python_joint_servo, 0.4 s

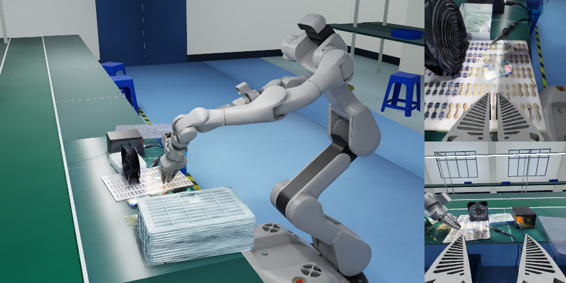R joints -127 4 7 -164 6 -16 7, 348 -249 195, 95 2 -32, 1 -100 -3, 119. L joints -15 16 69 -44 -16 21 -62, 645 -15 28, 9 -55 -83, -99 -15 0, 12. Camera 1061 1690 833, -32 -88 -34, -94 34 0
right.servo_j([-2.220, 0.074, 0.130, -2.867, 0.098, -0.275, 0.119])
right.gripper.move(0.119)
left.servo_j([-0.257, 0.287, 1.210, -0.759, -0.276, 0.369, -1.086])
left.gripper.move(0.012)

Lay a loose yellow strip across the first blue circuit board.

left.servo_j([-0.256, 0.298, 1.225, -0.787, -0.293, 0.387, -1.075])
left.gripper.move(0.013)
